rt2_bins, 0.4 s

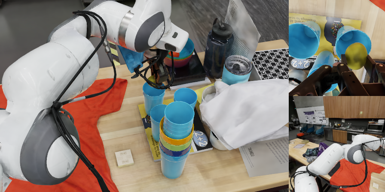R 530 597 178, 6 2 -100, -4 100 2, 35. Camera 284 -121 983, 18 62 -76, 96 -28 0

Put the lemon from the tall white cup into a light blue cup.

0 128 128 128 128 129 128 255
